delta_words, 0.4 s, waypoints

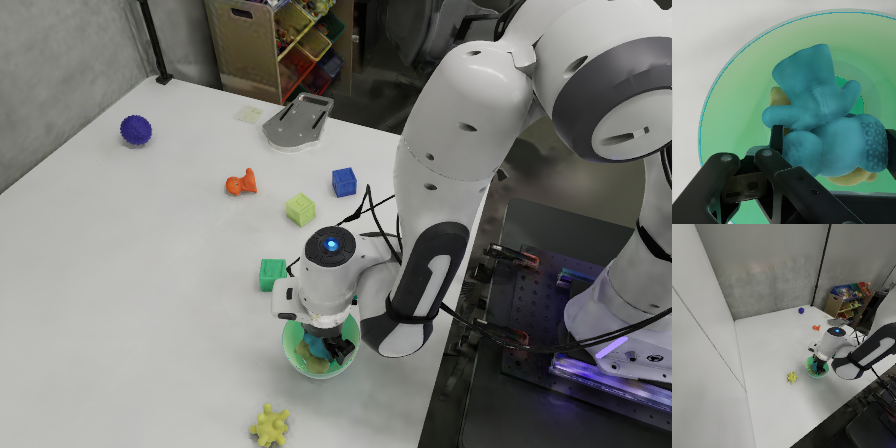R -29 834 401, -6 100 5, 69 8 -72, 68. Camera 889, 0 76 65, 100 0 0

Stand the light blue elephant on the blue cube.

R right 3 up 75 away 4 tipnear 1 cw 1 tipleft 1 close 40
